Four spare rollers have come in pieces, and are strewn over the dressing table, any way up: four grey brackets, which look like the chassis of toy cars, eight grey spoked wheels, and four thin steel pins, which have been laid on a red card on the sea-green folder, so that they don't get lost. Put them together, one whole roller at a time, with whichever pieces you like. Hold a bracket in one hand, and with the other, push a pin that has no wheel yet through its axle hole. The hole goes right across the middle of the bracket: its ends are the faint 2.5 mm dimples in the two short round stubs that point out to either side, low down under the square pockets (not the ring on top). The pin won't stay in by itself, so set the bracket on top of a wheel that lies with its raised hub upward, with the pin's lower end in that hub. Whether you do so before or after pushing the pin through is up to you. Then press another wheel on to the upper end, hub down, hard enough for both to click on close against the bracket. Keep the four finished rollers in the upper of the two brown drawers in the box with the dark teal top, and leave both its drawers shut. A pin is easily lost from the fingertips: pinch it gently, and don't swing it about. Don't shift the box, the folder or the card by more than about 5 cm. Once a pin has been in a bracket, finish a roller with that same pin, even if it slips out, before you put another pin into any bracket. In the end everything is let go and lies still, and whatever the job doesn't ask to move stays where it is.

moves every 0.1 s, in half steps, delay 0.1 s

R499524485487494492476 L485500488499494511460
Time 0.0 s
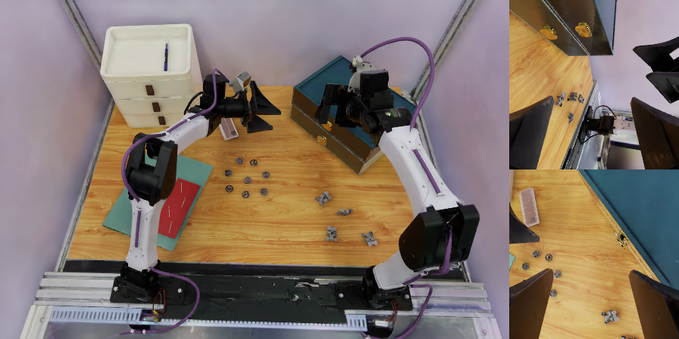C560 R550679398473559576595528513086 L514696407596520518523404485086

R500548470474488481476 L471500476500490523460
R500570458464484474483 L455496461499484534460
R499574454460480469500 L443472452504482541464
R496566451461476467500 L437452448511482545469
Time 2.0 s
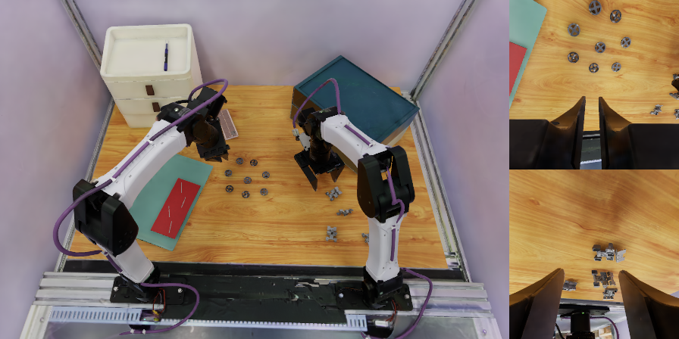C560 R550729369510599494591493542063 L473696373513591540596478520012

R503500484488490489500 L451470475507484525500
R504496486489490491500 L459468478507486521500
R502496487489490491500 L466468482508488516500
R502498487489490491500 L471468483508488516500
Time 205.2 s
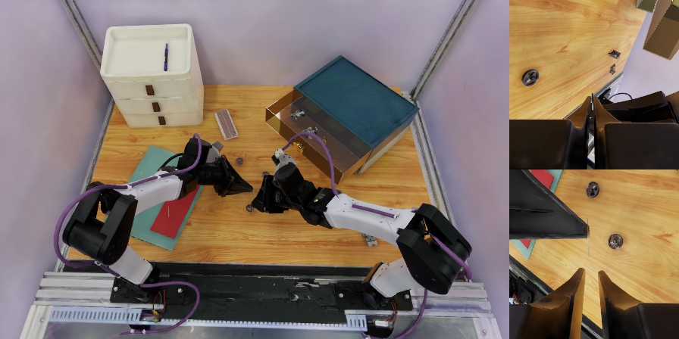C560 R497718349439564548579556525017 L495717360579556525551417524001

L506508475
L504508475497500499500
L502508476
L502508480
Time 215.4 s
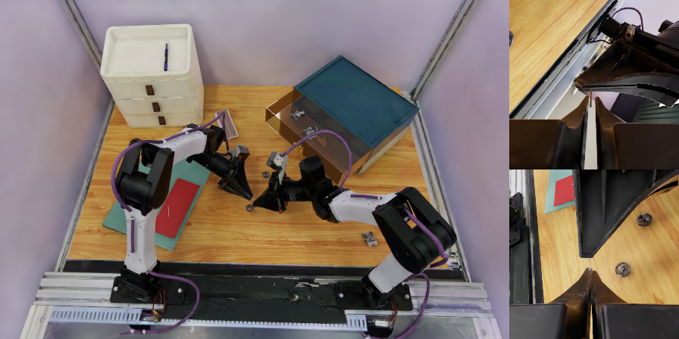C560 R496717349406531514526542587000 L495715352582540460551417522001

hold
hold
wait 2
R500500500499500498530 L500500500500500500504
R500500500499500498530
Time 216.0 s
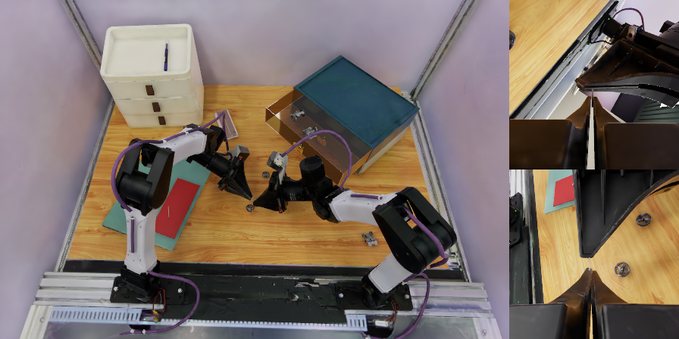C560 R496717349406531514527542587018 L495715352582540460551417522000

R500500500499500498523
hold
R499496503
R499496503
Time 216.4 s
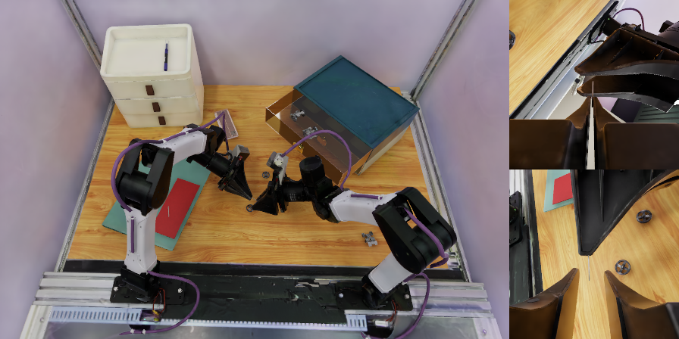C560 R497718349406532514527543586030 L495715352582540460551417522000

R499494503
R497494503
R497494503
R497496503
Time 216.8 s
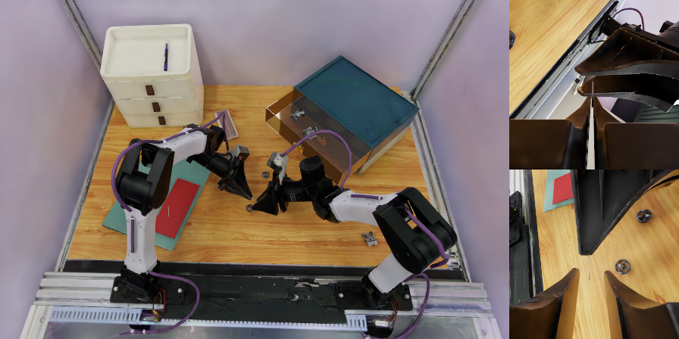C560 R497718349406532514527543586030 L495715352582540460551417522000

R499496504
R499496503
R499496503
R497496503
R499496503
R499496503
R499496503
R499496503
R499496503
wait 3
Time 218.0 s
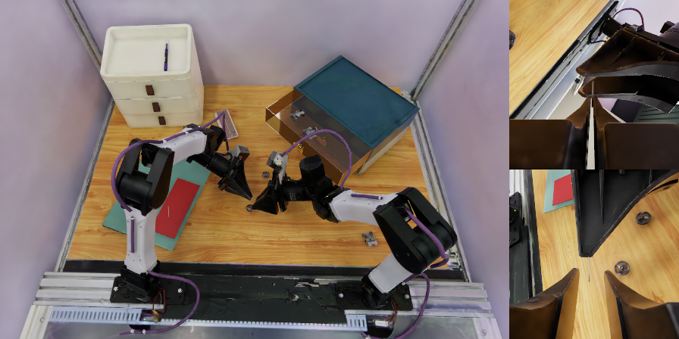C560 R497717349406532514527542587030 L495715352582540460551417522000

hold
L478490510
L456482519
R507506477501494491532 L447482512498492513500
R515512452502490482532 L444486504500482523500
R525516432503484472523 L449492482500476536500
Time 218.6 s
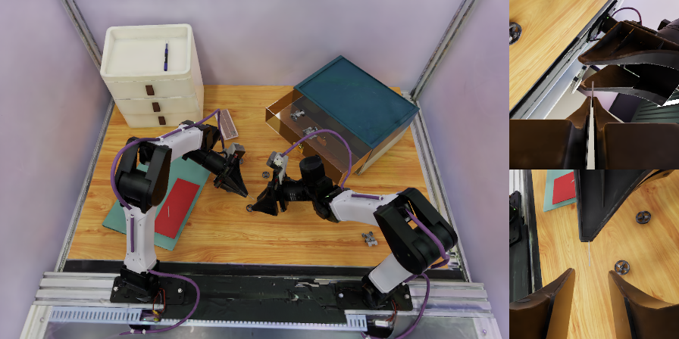C560 R497717348407533513527541587060 L490715354583541461552419527000

R530526416503480465500 L454488471503472546500
R539544404500478458500 L460486482510470547500
R544556400498478452500 L459492493511466549500
R537552424495486460500 L468504505507472540500
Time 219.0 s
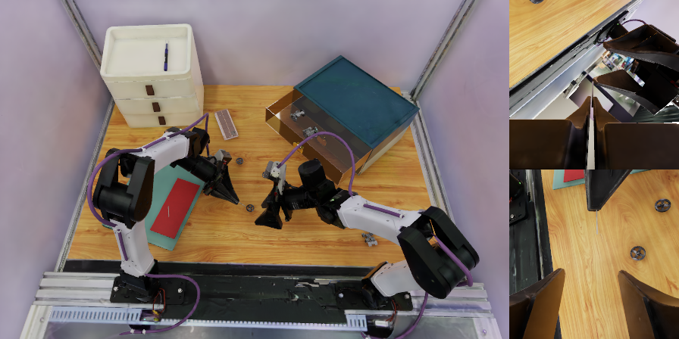C560 R500716336411545506522532592061 L485712346578555469563430534000

R543550424496486459500 L466510505504470541500
R548548424498486456500 L465512504504470541500
R544542432500486462500 L466510499504472537500
R557538434499484460500 L463502496507470540500
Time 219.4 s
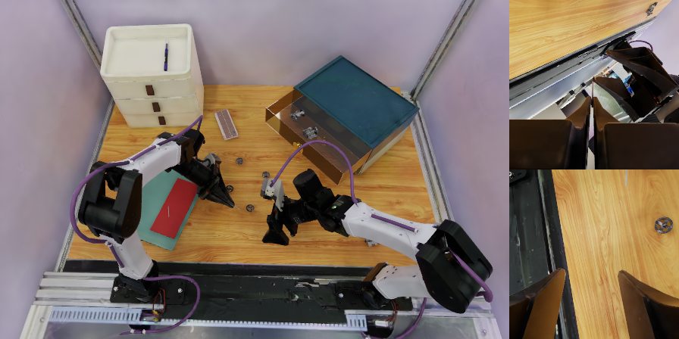C560 R505720325419559499519528594061 L481713344571566476569442543000

R573538441500484456500 L461502497508470542500
R564534452500486462500 L466506499506474536500
R575528461499482460500 L463506496505472540500
R590528471500480458500 L458508489502468544500
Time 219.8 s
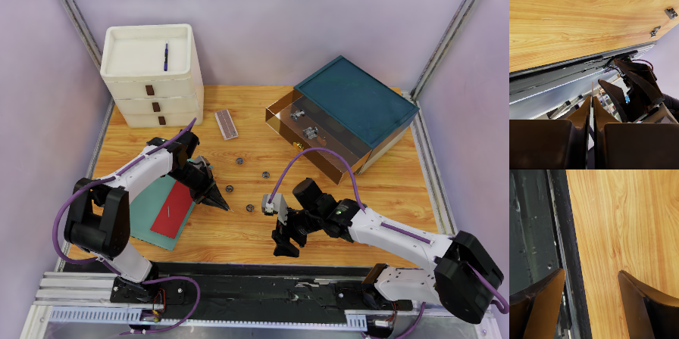C560 R512722319429570495516523596061 L478713343563576485571451550000

R575526478498484465500 L464508489502474537500
R585524488500484462500 L466504486503474539500
R595522495498482458500 L468504486502472542500
R586518498498484463500 L470508487501474540500
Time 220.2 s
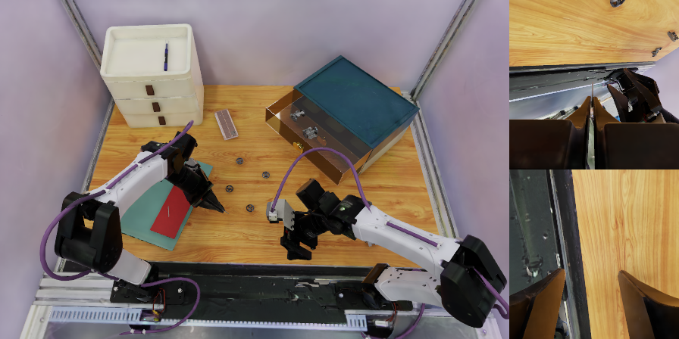C560 R522723318440580492512518598061 L474713341553584491572461558000

R592518498498480458500 L482504498501472540500
R601526493495476455500 L494504513502470542500
R595524493493478456500 L500504519501472540500
R602522496495478455500 L507496532505470540500
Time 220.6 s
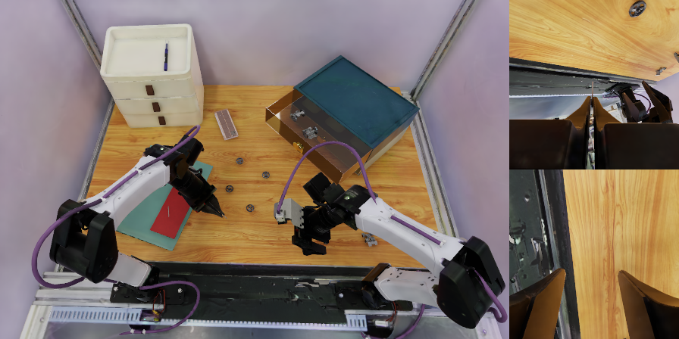C560 R533723322454588492507513599061 L475713338540591493571474565000

R606520495494476453500 L507498540504466543500
R597518492494478458500 L502502535503468539500
R602516494493478454500 L502502537504468541500
R606514493492476452500 L500500536504466543500
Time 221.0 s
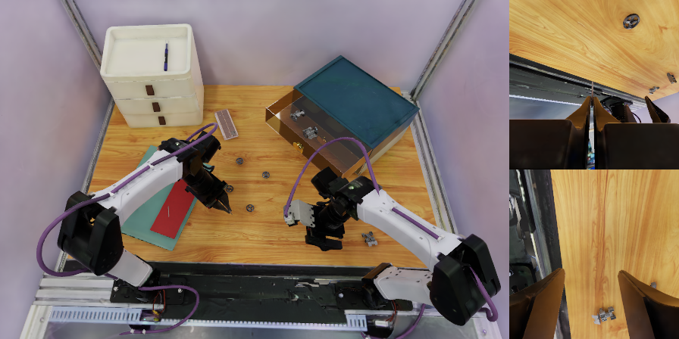C560 R545724324469595491499509600061 L479713342528596496567484573000

R597512494491480456500 L501498534505470540500
R604512494493478454500 L501496534507472538500
R606510495493476454500 L494498532508472535500
R597510492491478456500 L491498529507476532500
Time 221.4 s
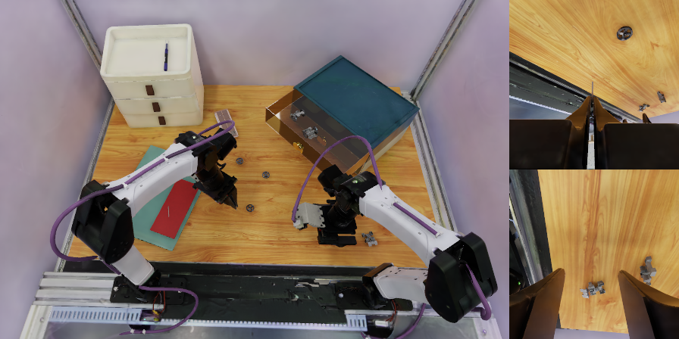C560 R557724327486599493492506600061 L483713345515599497561494579000

R599514491491478455500 L498496532508480529500
R596518490489478455500 L504496537507484525500
R595522486487482456500 L509494539508486523500
R579522477485486463500 L500496532508490518500
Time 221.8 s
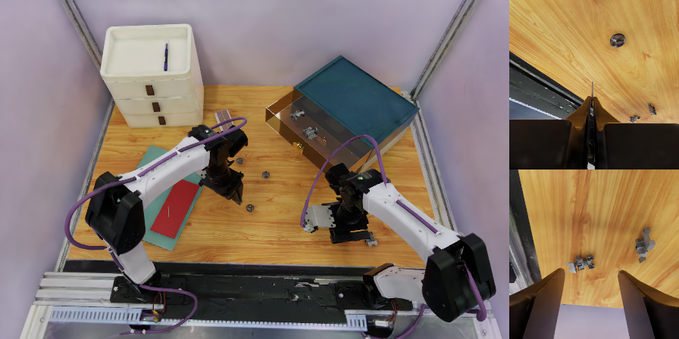C560 R567724331502600498485503599061 L486713348508600497556498583000

R566532471483486468500 L499496528508492516500
R556536472483488470500 L499492528509494514500
R552538474484490472500 L505492532511496513500
R548536475485492474500 L504494530510496511500
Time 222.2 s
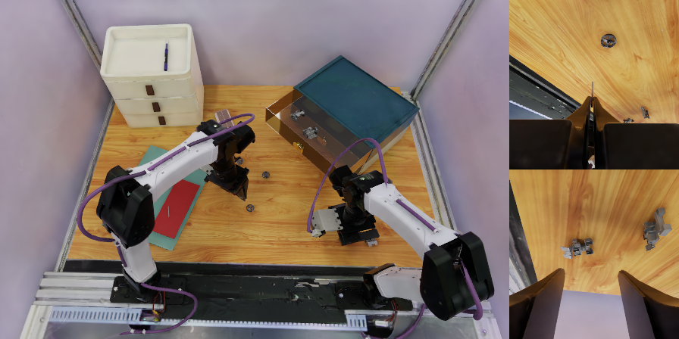C560 R573727331513599498480505598061 L489713351506600497554500584000

R542532475486494477500 L500496525508496512500
R540530474486494479500 L498496524508496512500
R539530472485496480500 L498494524508498512500
R539532472485496480500 L498494524508498512500
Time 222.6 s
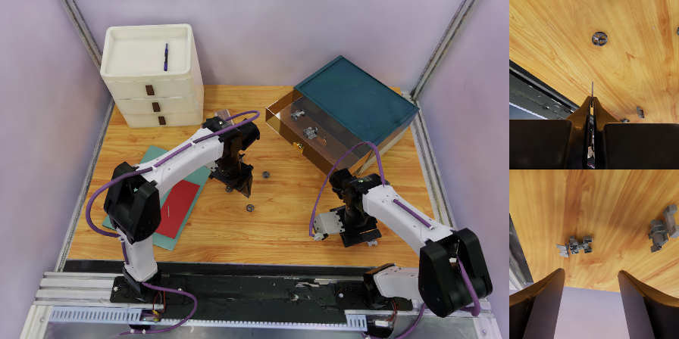C560 R576729332518598499477505597061 L491713353506600497553500585000

R538530470485496480500 L497494522510498511500
R532526470483498482500 L492494520510498511500
R527522467484498484500 L488496515508498512500
R525518468483500487500 L488494515508498512500
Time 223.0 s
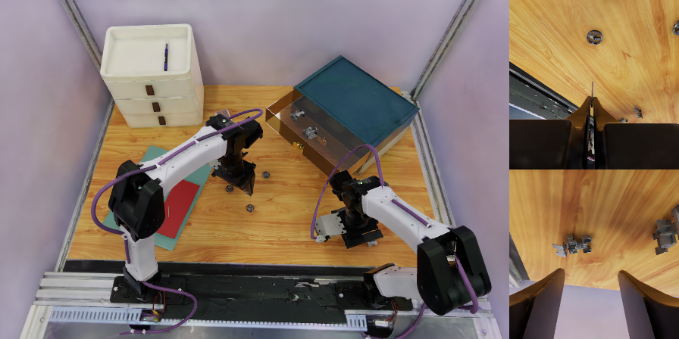C560 R578730333521598500476505597061 L492713354505600497554500584000

R522518465483500489500 L486496515510498511500
R523518462483500489500 L486496515510498511500
R521518463483500489500 L486496513510498511500
R521514468484500491500 L487494513510498509500
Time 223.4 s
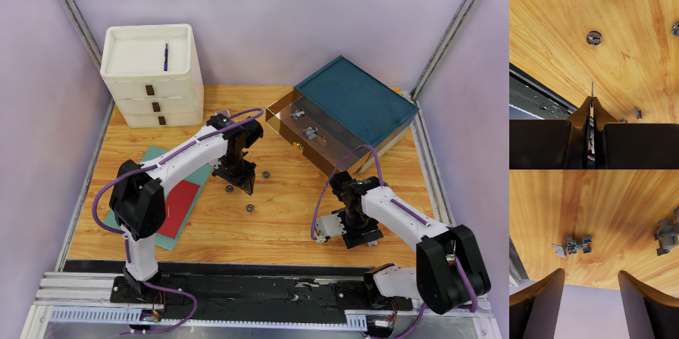C560 R579732331524597497476509597061 L492713355503600498553500584000

R514508478487500494500 L491496510506498506500
R508502487492500496500 L492498507504498505500
R505500490 L495498504
R502500493
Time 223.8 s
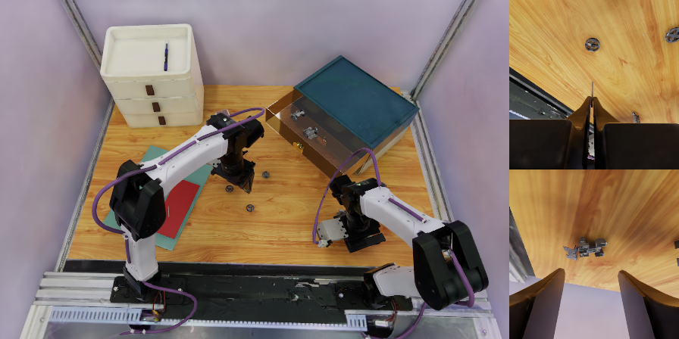C560 R581733329526596494476513596061 L491713356500600501553499585000

R501500496
hold
hold
hold
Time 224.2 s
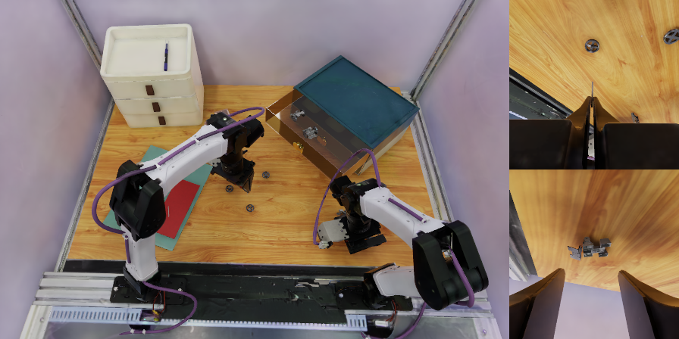C560 R581733329526596493476514596061 L491712356500600501553499585000

R494502494500504500500
R491504486
R492504488500506500500
R492502490
R494500496503506501500
R495500498503506501500
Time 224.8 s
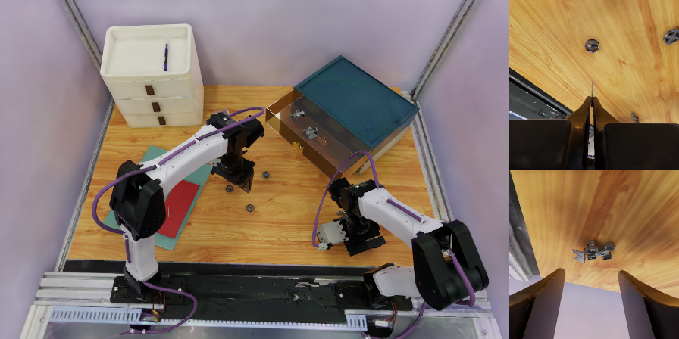C560 R581733327527596492477515596061 L491712356500600501553499585000

R493512498
R494522500
R494530500
R494532506
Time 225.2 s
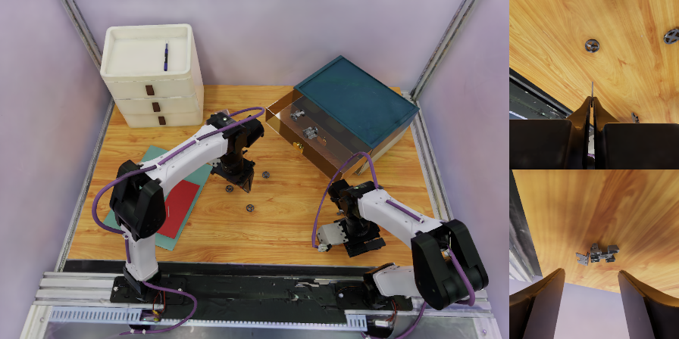C560 R581735326528596490478516596061 L491712356500600501553499585000

R491526511506502504500
R490522514508502504500
R490522514508502504500
R491522511506502504500
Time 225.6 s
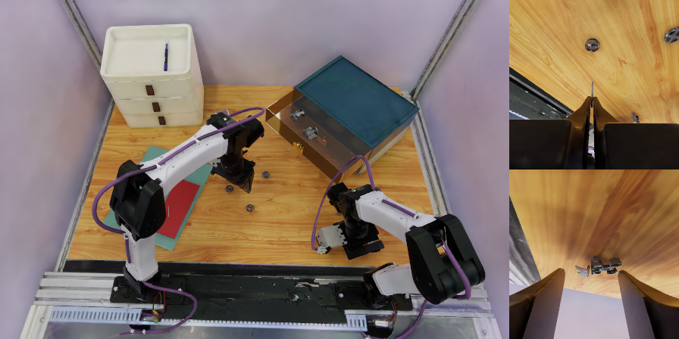C560 R581738326528596490478516596061 L491712356500600501553499585000

R491522511505502502500
R491516511506502504500
R491512511505502502500
R491512510506502504500
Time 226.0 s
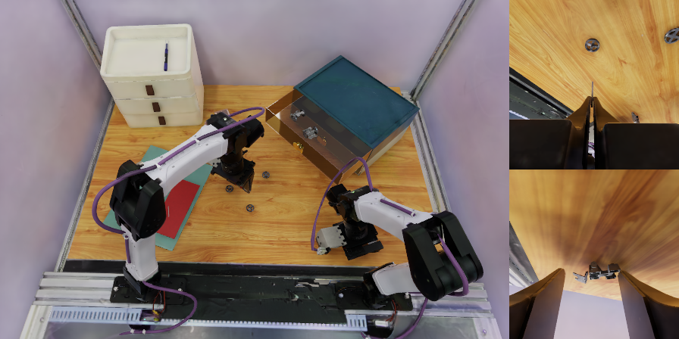C560 R581739326529595491478516596061 L491712356500600501553499585000

R491512510504502505500
R491512510504502505500
R491512510504502505500
R490512508
R491512505
R491510505
R491510505
R491510505
R491510505
R491510505
R491510505
R491510505
R491510505
R491510505502502506494
R491510505502502506494
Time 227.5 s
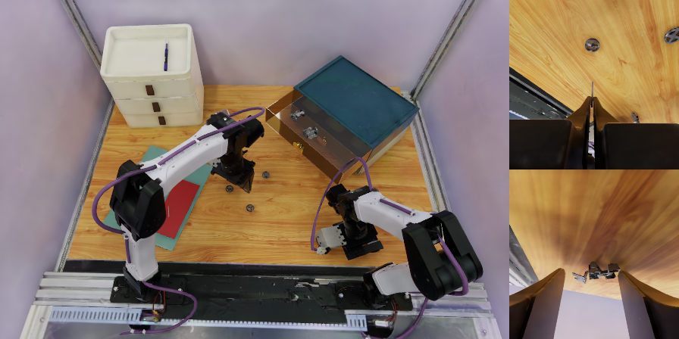C560 R582740326529595491478515596060 L491712356500600501553499585000

R491510505502502506488
R491510503502502506488
R492508501499500504488
R492508496498500505488
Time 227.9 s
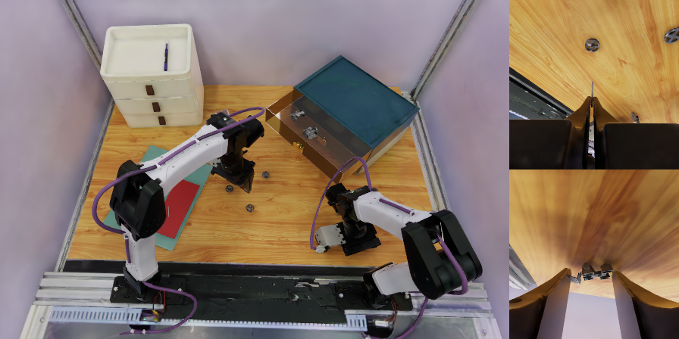C560 R581740328529596494479513597046 L491712356500600501553499585000

R494508494498500505488
R493506492497500503494
R495506491495502504494
R495506491495502504494
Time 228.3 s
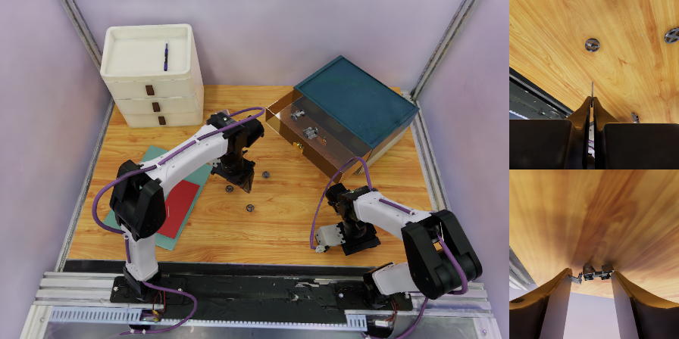C560 R581740328529596494479513597045 L491712356500600501553499585000

R495506491495500504504
R495506491
R494506494
R494506494
R494508494
R494508494
R493506492
R495486491
R495466491
R486438496498502507500
R478410499499502509500
R477402508502502506500
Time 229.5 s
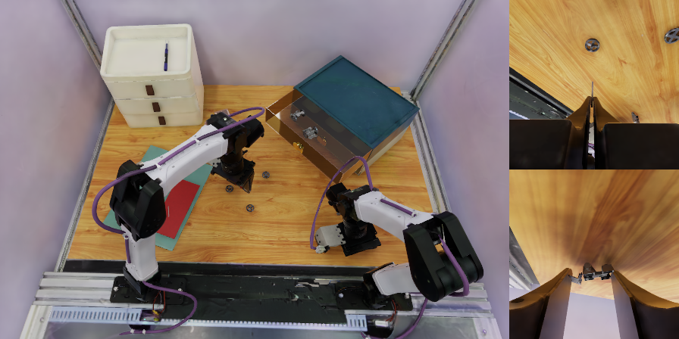C560 R579736327525596492479514597045 L491712356500600501553499585000

R463418511505508515500
R453442504505514526500
R439458506506520536500
R425464515511522545500
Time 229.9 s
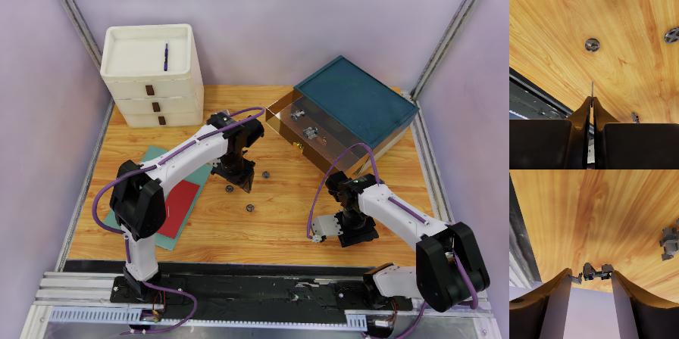C560 R573729329515599494482509598045 L491712356500600501553499585000

R416468521513524549500
R412470526516524552500
R408470534518526553500
R404468540521526554500
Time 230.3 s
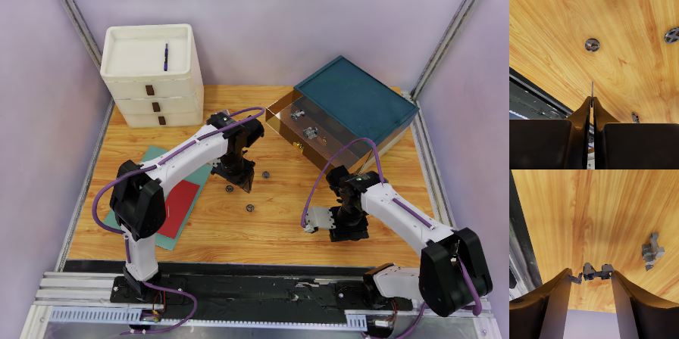C560 R563728330493600495491504600045 L491712356500600501553499585000

R401466543521526556500
R397466544522526558500
R396466542522526558500
R399470539520526559500
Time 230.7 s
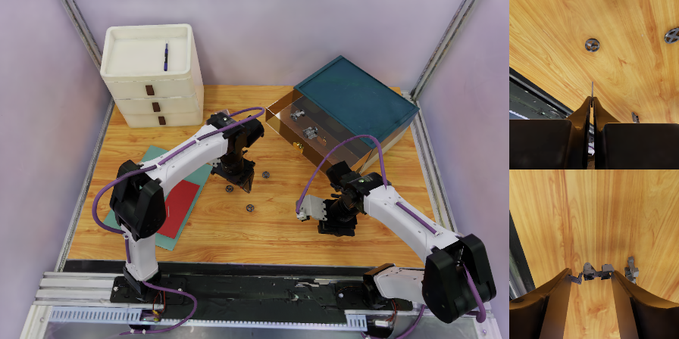C560 R551726334469595505504496600045 L491712356500600501553499585000

R402472534518524557500
R400470537518524559500
R399466539520524559500
R399462543523524560500
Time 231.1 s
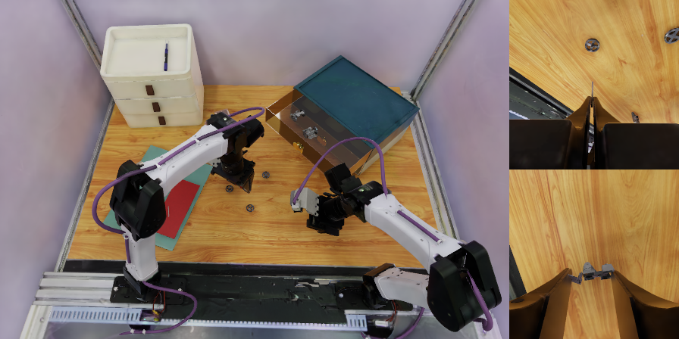C560 R540727336450585514516494598045 L491712356500600501553499585000

R401458545522524558500 L496500499
R404454548521524556500 L492498501
R409448548523522555500 L494498500
R413446549523522554500 L495498498
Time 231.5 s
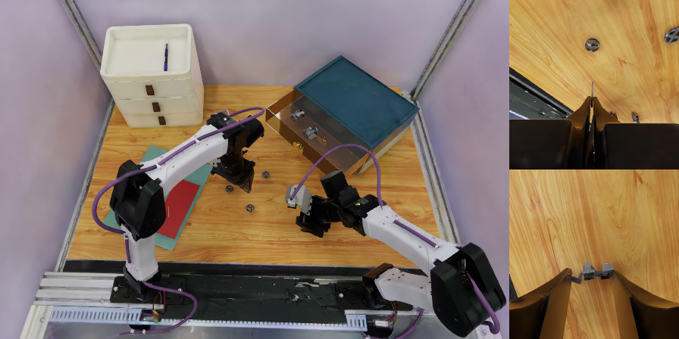C560 R529728339436573523528494596045 L491712356500600501553499585000

R417444548522522552500 L495498498
R420442549524520551500 L495498498
R421442548523520549500 L495498498
R428446548523520547500 L495498498
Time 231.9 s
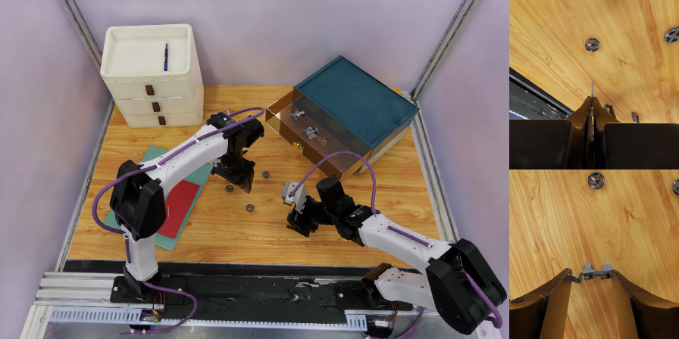C560 R520728341426559531536497593045 L491712356500600501553499585000

R432442549524522545500 L495498498
R434438553524522545500 L495498498
R435434552524524545500 L495498498
R438434553525524547500 L496498499
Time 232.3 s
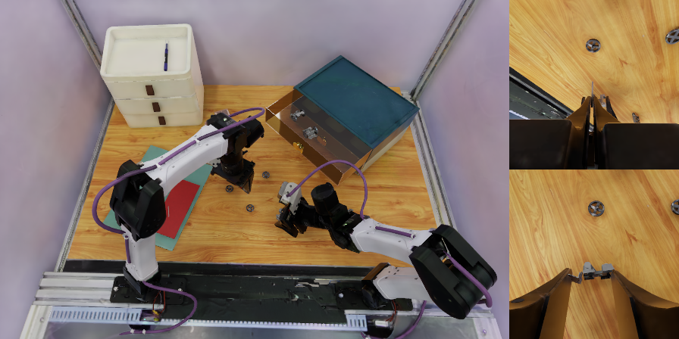C560 R512728343421548538543500590045 L490713355500600500553500585000

R441436550524522545500 L498496501
R444434551526522544500 L499494503
R439438555524518538500 L501492502
R437442556524516532500 L501494502
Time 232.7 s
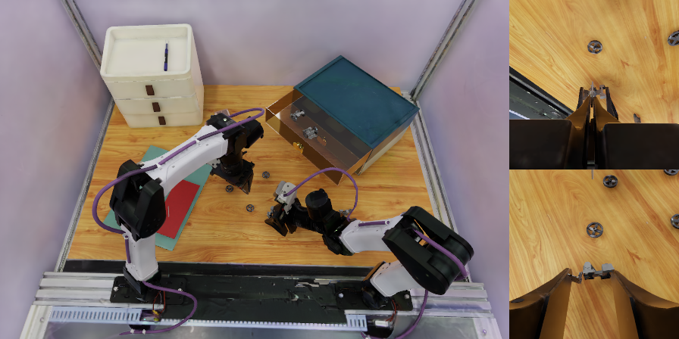C560 R506730346419538544548503587045 L490713355500600500553501585000

R446442552522512526500 L501494502
R447436554521510524500 L501494502
R446428557524510526500 L501496502
R445434555521508524500
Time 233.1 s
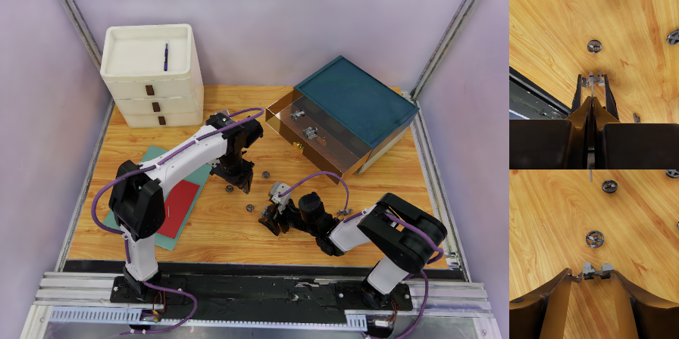C560 R502732348419535546551503586045 L490712355500600500553500585000

R451442549520506521500
R458442544517506519500
R460438543519506519500
R459440542519506519500
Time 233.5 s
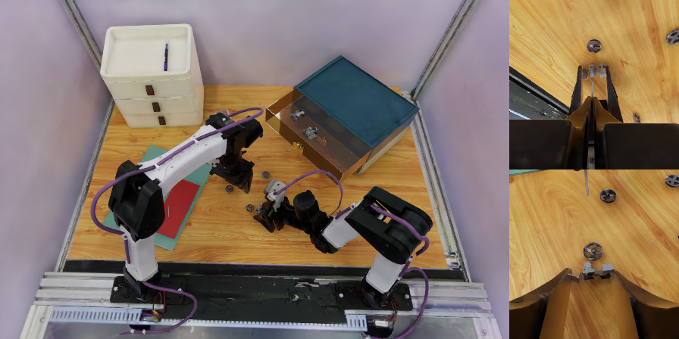C560 R499734350418534547551503586045 L490712355500600500553500585000

R459446542517506518500
R461448539517506518500
R464444538517506518500
R467440535517506518500
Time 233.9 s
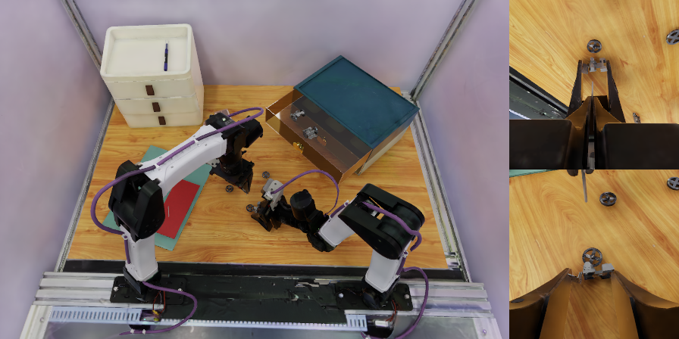C560 R497735351419534547551503586045 L490712355500600500553500585000

R469438534517506518500
R471436533517506518500
R471438533517506518500
R471438533517506518500
R474444528514506516500
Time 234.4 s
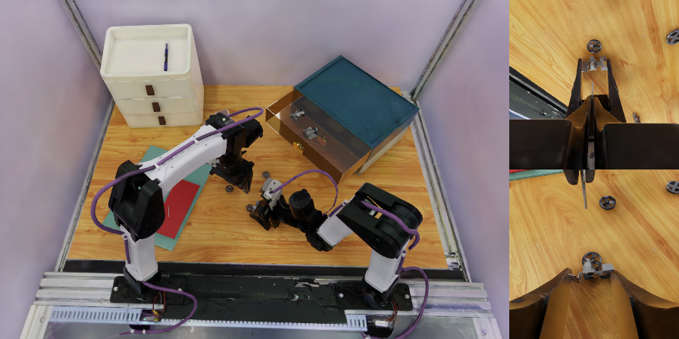C560 R495732353418531548551502586045 L490712355500600500553500585000

R485460518510504511500
R496480508505502507500
R501492502
R502496499
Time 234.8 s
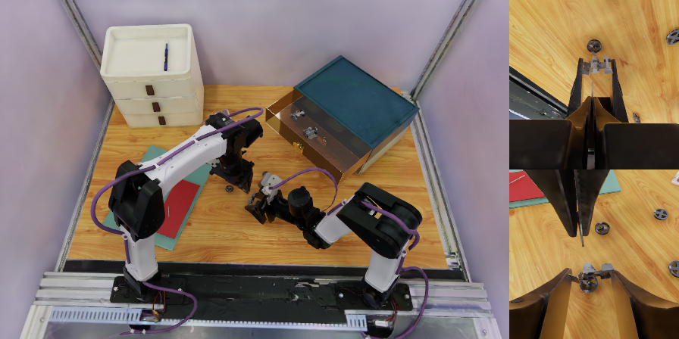C560 R493728355417524551552501585045 L490712355500600500553500585000

hold
hold
hold
hold
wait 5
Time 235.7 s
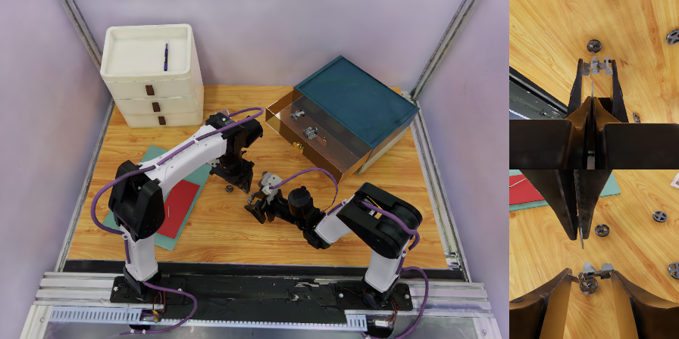C560 R493727355417523551552501585045 L490712355500600500553500585000

R502502499
R502504499
R502506499
R502506499
R503514497499500496500 L502510499
R503524497500500494500 L504520499
R504528494500500494500 L505530496
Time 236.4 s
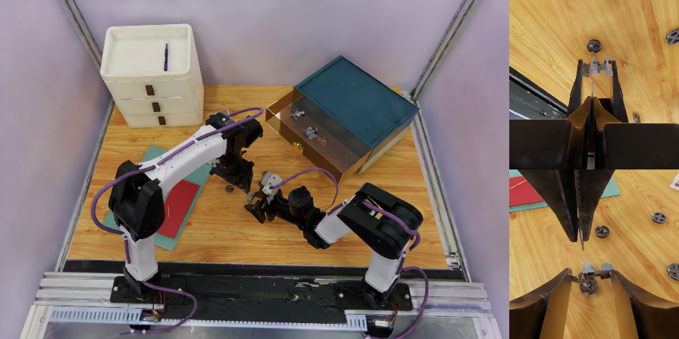C560 R493727356417523551552501585045 L490712356501600501553499585000

R507534495499502492500 L506542494499500503500
R507538495499500492500 L506544492
R505538496499500492500 L507542491499500504500
R502532495502500493500 L506540492
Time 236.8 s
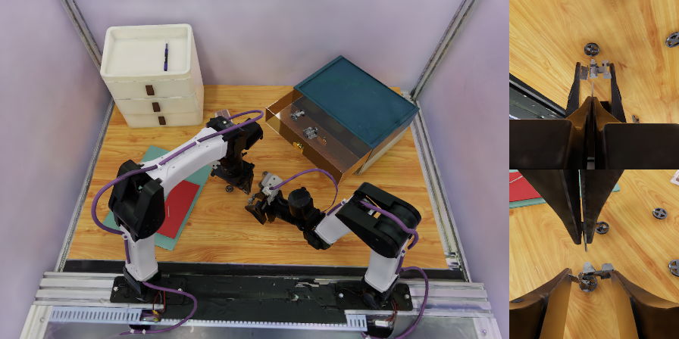C560 R493729355418525551553501585045 L491716356501600502553498585000

R502526495502500495500 L503536490
R502524495502498495500 L505536490
R500526494502498495500 L505538490498500507500
R500528494502498493500 L504542488498500507500
